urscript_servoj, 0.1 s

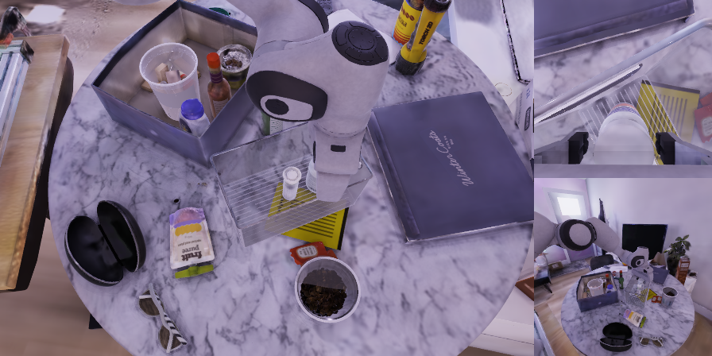R joints -2 58 -10 -76 11 133 40, 726 -113 94, 0 0 -100, -17 -98 0, 63. Camera 593 -433 670, 3 45 -89, 100 -7 0
servoj([-0.0303, 1.0126, -0.1684, -1.3194, 0.2005, 2.3176, 0.7027])
rq_move(49)

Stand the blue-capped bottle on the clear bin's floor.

servoj([-0.0251, 0.9992, -0.1733, -1.3312, 0.1966, 2.3132, 0.7074])
rq_move(52)
